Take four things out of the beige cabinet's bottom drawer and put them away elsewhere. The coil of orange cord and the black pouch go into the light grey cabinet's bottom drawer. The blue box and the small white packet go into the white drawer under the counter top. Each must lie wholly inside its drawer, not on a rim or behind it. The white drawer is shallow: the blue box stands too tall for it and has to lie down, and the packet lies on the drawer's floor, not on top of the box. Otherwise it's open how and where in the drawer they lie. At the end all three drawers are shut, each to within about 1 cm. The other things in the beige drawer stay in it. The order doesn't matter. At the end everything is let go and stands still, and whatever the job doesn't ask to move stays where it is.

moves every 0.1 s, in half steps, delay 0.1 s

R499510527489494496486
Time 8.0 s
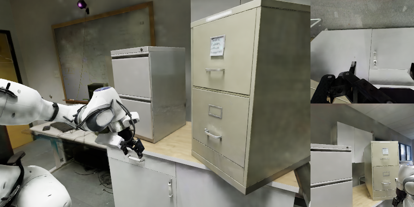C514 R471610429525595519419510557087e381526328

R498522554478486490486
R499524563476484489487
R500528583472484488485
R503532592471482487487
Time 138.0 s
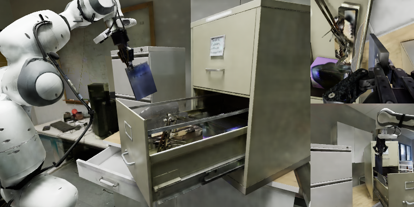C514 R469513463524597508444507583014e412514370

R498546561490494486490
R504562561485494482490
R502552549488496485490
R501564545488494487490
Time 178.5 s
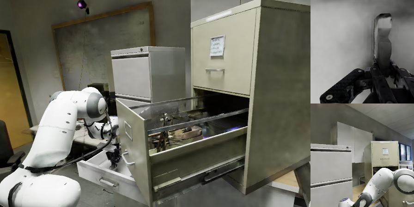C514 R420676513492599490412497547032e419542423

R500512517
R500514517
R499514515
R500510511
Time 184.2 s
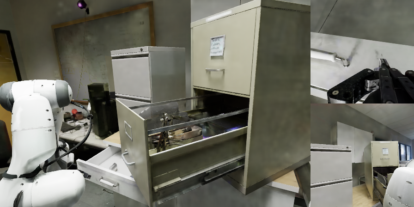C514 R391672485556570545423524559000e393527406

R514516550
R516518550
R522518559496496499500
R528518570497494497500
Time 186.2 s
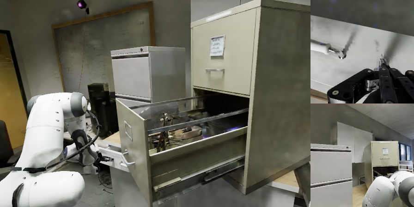C514 R417673531559553561420526554000e398544426

R540514595505492493500
R531514579502492494500
R526514569499494496500
R521514561
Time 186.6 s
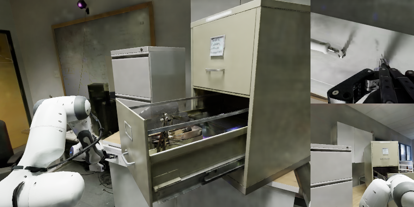C514 R421673540559549564420526554000e400548429

R520514558
R520514556
R519516547
R518516545
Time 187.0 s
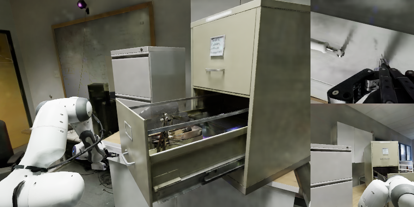C514 R423672544559549565420526553000e401550430

R519516543
R518516540
R517516542
R519516543
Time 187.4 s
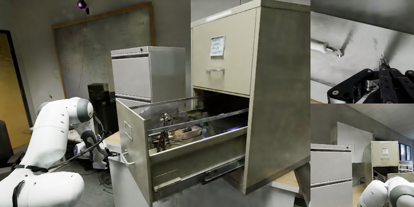C514 R424672546559549565420526553000e401551431

R518516540
R517516536
R514516533
R511516527
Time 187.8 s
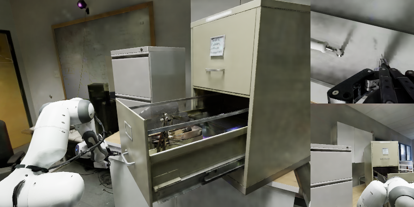C514 R425672548559548565419526553000e402552432

R510516525
R510516525
R509516522
R510516520
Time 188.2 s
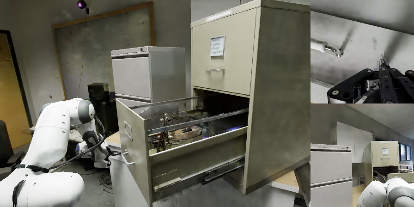C514 R425673549558549565419527552000e402553433

R509512516
R507506511
R509500512
R509494512
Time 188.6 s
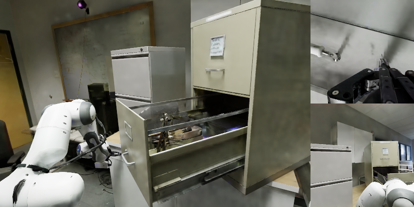C514 R425675550558550564419528551000e403555433

R509492512
R509492510
R509492510
R509492510
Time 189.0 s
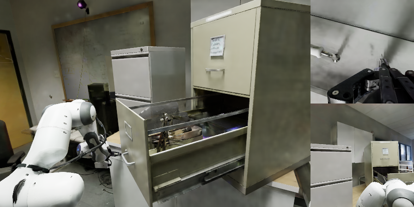C514 R425675550558551564419528551000e403554433

R509492510
R509492510
R509492510
R495486485
R481482459
R471478443
R469456408500506500500
R468434376497512501500
R485400352492520504500
R491410371493518502500
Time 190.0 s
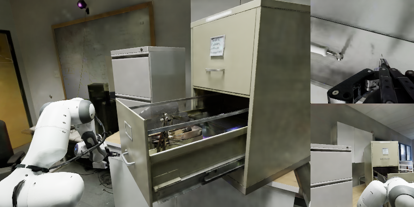C514 R423671543559552561420527554000e403549430

R506394364487520500500
R515388357485522501500
R511414372487518500500
R512404364487518502500
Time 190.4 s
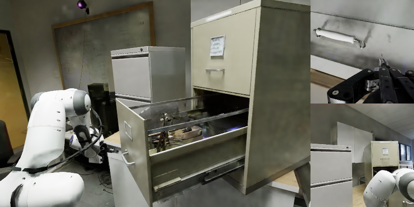C514 R425657533564557553425528560000e403537420

R514400352486518504500
R510424370486514504500
R512412360486514504500
R514406348485516505500
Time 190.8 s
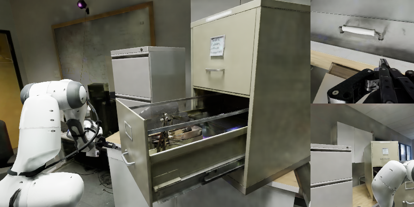C514 R427645523565561545429529564000e405527408

R509428367489512502500
R510418357488514504500
R513414343488516504500
R508436363489514502500
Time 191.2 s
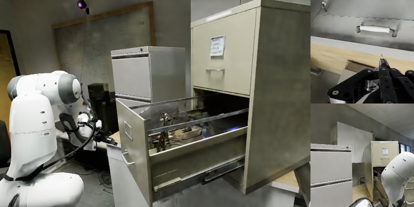C514 R430633512565566538432529567000e406520394

R510426353490514503500
R511424338490516505500
R508446358490514503500
R511436349490516503500
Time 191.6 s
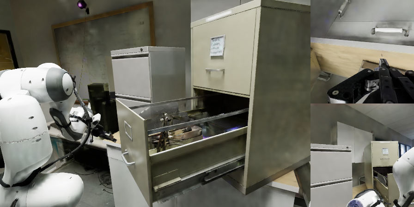C514 R432621500564570532435528571000e407515379

R513432337490518503500
R508454358491516501500
R509446348493516502500
R510444334493520502500
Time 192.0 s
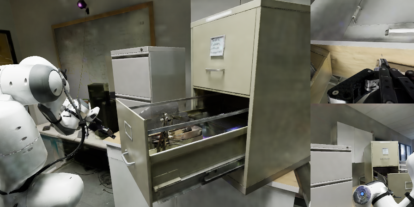C514 R434610488565572526439528575000e407513364

R507464356493516502500
R506456347495516502500
R509452338497520503500
R505470360495516502500
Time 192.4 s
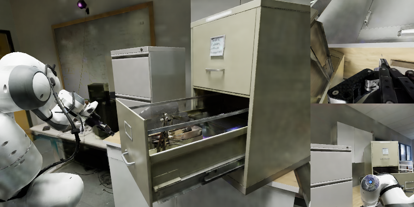C514 R437599475565573519446527579000e407515349

R506464351497518501500
R514460342499520502500
R521452329499524502500
R512472358499518502500
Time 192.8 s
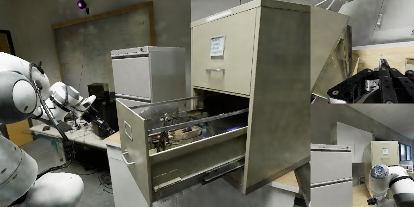C514 R440589460566574514453526584000e407519334

R517470357502518501500
R524472354504522501500
R536466345506526500500
R544460340510528501500
